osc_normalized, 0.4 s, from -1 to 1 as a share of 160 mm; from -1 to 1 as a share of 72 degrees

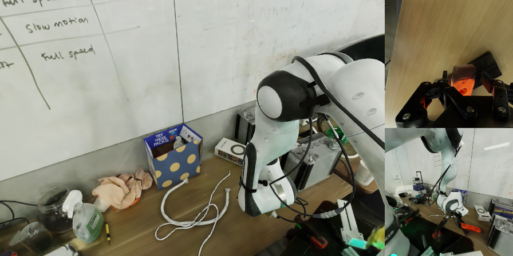R 402 -161 46, 5 -16 -99, 97 24 1, 66. Camera 117 398 902, 64 -48 -59, -62 -78 -4

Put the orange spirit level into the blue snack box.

[-0.005, -0.001, -0.004, -0.002, 0.002, -0.001, 0.52]
